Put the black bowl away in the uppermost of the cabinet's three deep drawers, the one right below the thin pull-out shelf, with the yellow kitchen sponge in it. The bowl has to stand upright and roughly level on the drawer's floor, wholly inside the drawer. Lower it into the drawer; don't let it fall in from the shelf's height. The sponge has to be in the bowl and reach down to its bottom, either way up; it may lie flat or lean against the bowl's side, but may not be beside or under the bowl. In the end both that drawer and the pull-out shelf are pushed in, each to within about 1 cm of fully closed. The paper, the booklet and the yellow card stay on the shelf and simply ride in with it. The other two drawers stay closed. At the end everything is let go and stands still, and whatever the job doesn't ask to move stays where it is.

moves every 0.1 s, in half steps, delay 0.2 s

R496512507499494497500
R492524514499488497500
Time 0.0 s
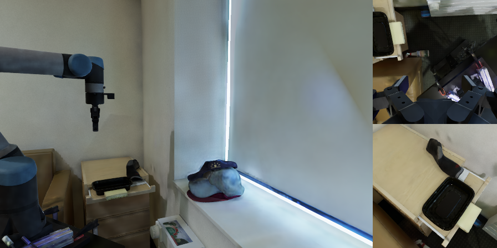C507 R398540502498600500535501406085

R481552530497474494489
R473574540496464491489
R462604556494450485478
R457620565493442484489
R450630573491436483479
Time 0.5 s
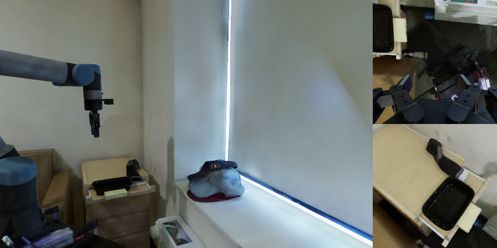C507 R395549508504600499551497414073

R449630575491434483490
R445626577492434482481
R444624579492434482491
R442618582492434482486
R443616585492434482493
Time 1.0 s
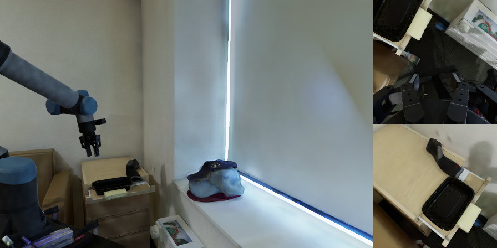C507 R386574524517598499582485444051

R440612588490434481490
R439610589490434481495
R436604595490434481493
R436600597492432482500
R441584589493440484500
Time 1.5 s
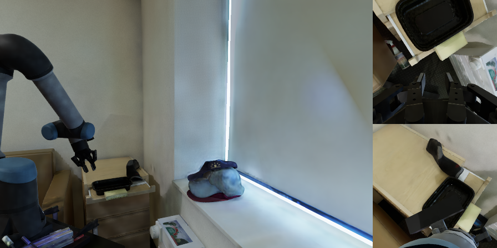C507 R372601547532594507595468498033

R450570577494448485500
R465548554494466490500
R475536536496476491500
R487516516497488496500
R493508505
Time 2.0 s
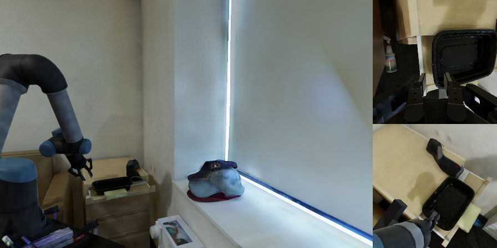C507 R361617565538591517583458536030

hold
R499502497
R499502497
R499502497
R499502497
R499502497
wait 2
R504512500
R509520500
R520542505
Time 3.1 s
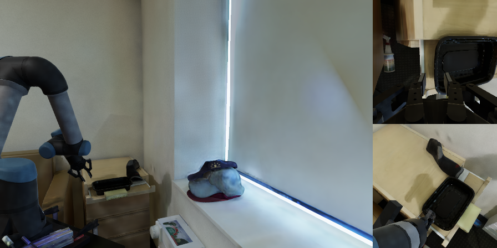C507 R360618566538591519581458539030

R527556508
R534570512
R532568516
R527552513
R519536511
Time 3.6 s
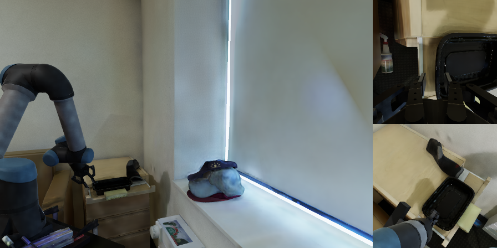C507 R364628567538591518581458540030

R510514506502500501469
R506506506502500501469
R504498505500500500472
R504498505500502500487
R504498505500502500491
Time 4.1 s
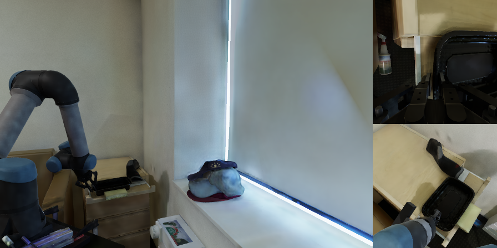C507 R367636568538591518581458540011

R503498504502500501491
R503498504500500500491
hold
hold
R500488500
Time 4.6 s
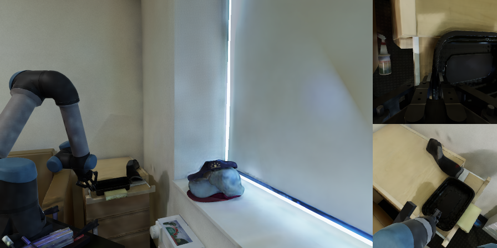C507 R368636569538591518581458540009

R498476499
R498448499
R497430501
R490428513
R484440525
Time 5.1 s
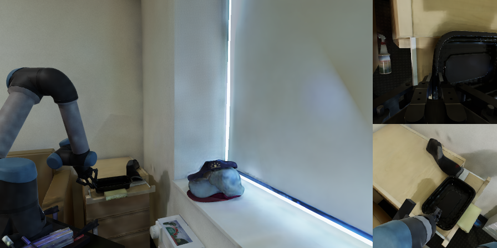C507 R368630569538591518582458540009

R467464550
R456478570
R440494595
R432498606
R433502604500502500491
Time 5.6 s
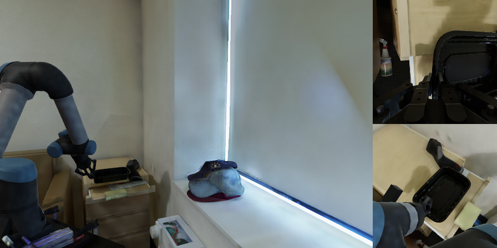C507 R362620579538591518582458540009

R440502590
R458518563
R468534544
R484542521
R490536510
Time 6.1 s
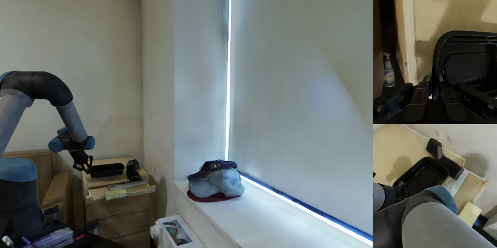C507 R350621599538591518582458539009

R496522503501500498522
R496510503501500498522
R497502501500500500522
R496502500500500500511
hold
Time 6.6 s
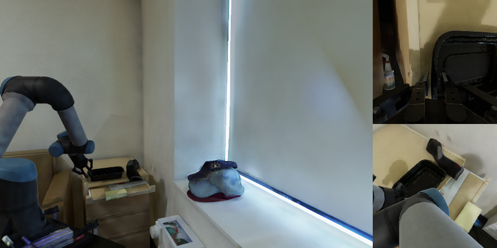C507 R349627601538591518582458539025

hold
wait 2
R495490497
R490478497
R484454488500502500500
R482440483501504503500
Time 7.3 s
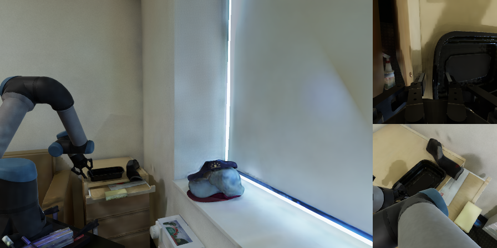C507 R348626600538591518582458539030

R499444474502516505505
R518462469502526508505
R550484455505544512511
R571494446507554516507
R594502434507568520515
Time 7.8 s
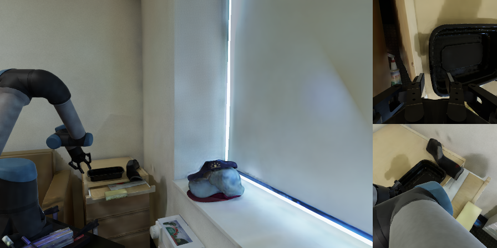C507 R348617596537592514587460529035

R602504429508574523509
R609504424508578523517
R608504425508578523509
R608504425508578523517
R608506425510580524509
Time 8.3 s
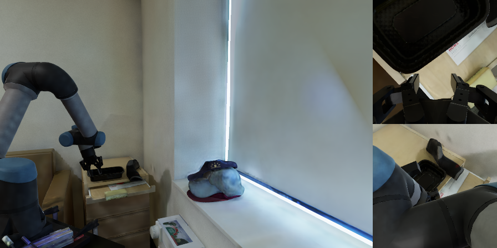C507 R366618582528596504595473482051

R605506426510578524517
R605504428508578523509
R590502438507566520514
R579502445506558517505
R553502463505538512507
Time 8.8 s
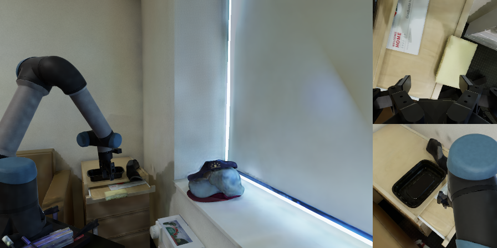C507 R392620565508600498566493425078

R538500473502528508500
R517498486501512503500
R509496491502506501500
R502496497
R502496497
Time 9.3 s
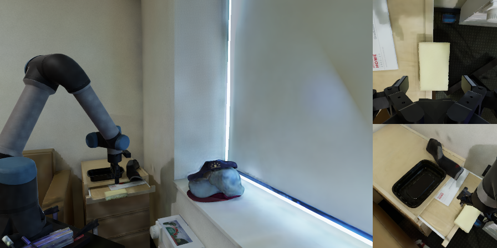C507 R402621558500600500545500411085

hold
hold
hold
hold
hold
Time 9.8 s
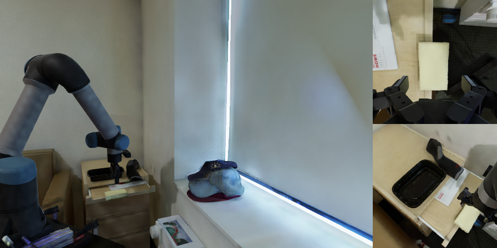C507 R402620558500600500545500411085

hold
R499510502
R498522503
R497548505
R497566505497502501500
R495578504
R495578504
R495562504
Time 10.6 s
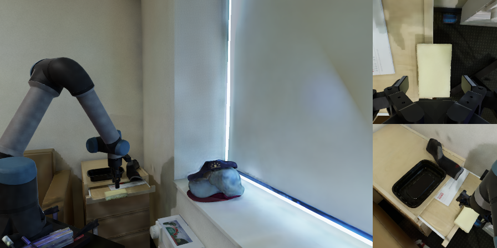C507 R402627559500600500545500410085

R496544503
R496520503500500500460
R498510503500500500460
R497504501500500500460
R497504501500498500460
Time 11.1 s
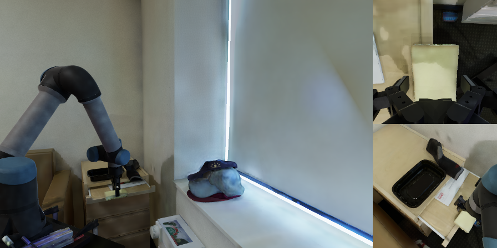C507 R402638559500600500544500410075

R497504501500498500460
R497504501500500500460
R497502501500500500460
hold
hold
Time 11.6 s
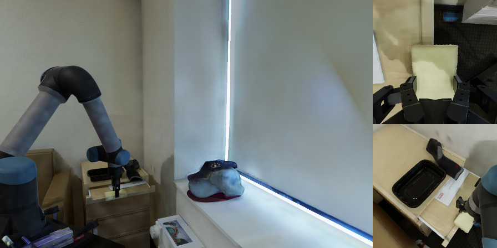C507 R402639559500600500544500410053

hold
R499486502
R499472502
R488448521
R480434539
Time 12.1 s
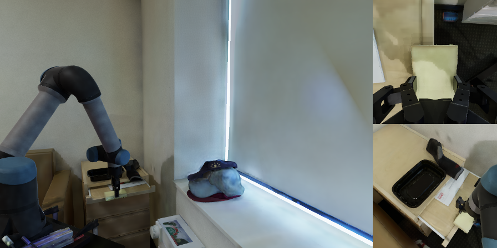C507 R401638559500600500544500410053

R463416571
R453408588
R440410611
R435420617
R429450627500504500490
